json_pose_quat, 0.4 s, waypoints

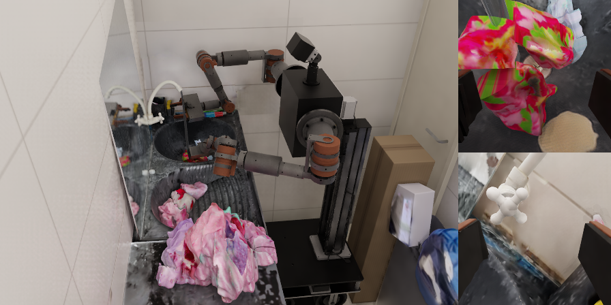R 545 -391 89, 95 31 4, 23 -79 57, 61. L 424 -213 -82, 14 -68 -72, -98 -22 1, 69. Camera 454 1498 1103, -9 -82 -56, -99 10 0
{"right": {"position": [0.545, -0.391, 0.089], "rotation": [0.104, 0.622, 0.305, 0.713], "gripper": 0.061}, "left": {"position": [0.424, -0.213, -0.082], "rotation": [0.236, 0.725, -0.580, 0.288], "gripper": 0.069}}

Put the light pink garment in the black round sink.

{"right": {"rotation": [0.104, 0.622, 0.306, 0.714]}, "left": {"position": [0.447, -0.112, 0.037], "rotation": [0.243, 0.836, -0.445, 0.210]}}
